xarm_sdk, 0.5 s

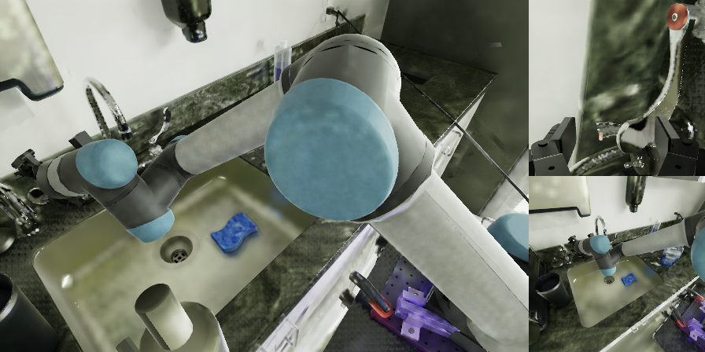R 768 473 117, 81 32 -49, -45 -18 -87, 57. Camera 116 489 576, 49 -53 -69, -74 -67 -1
arm.set_servo_cartesian([767.9, 472.7, 116.6, -119.3, 0.0, -68.1])
arm.set_gripper_position(573)

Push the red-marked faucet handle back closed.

arm.set_servo_cartesian([798.6, 473.9, 111.5, -119.6, 0.0, -68.1])
arm.set_gripper_position(574)
